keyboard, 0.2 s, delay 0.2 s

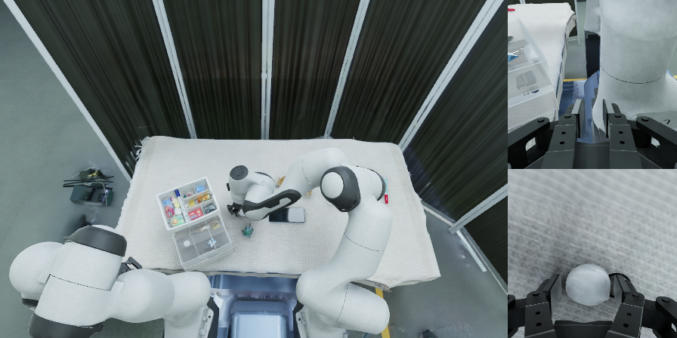R -70 1219 591, 0 100 0, 95 0 32, 50. L -397 1054 249, 88 46 -9, -10 0 -99, 20. Camera 1243, -1 83 56, 100 2 0

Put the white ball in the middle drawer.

R> r23
